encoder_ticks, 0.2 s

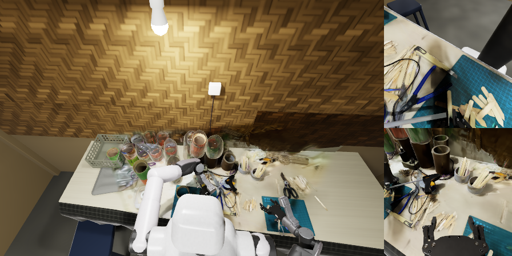R joints -43 15 60 -118 10 26 72, 253 -419 173, 74 33 -59, 38 -92 -4, 70. L joints -76 3 125 -54 -39 -23 -61, 320 -67 20, -48 -32 -82, -56 83 0, 8. Camera -62 32 1240, 64 3 -77, 5 -100 0
1562,2215,2728,705,2160,2341,2867,70,1181,2077,3474,1435,1608,1783,1352,8

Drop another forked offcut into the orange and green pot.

1562,2215,2728,705,2160,2341,2867,70,1170,2086,3467,1455,1597,1763,1325,0
